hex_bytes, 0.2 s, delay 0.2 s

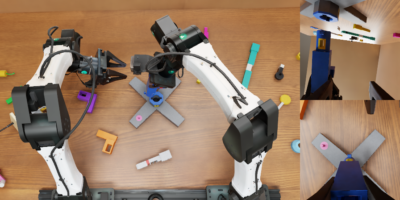R 10 737 328, -39 92 -4, 1 5 100, 30. L -88 761 376, 92 40 3, -9 12 99, 42. Camera 913, 0 94 34, 100 0 0

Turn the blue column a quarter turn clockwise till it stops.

7F080A83D7F77F97F1FFF7F98037F98008008008F0
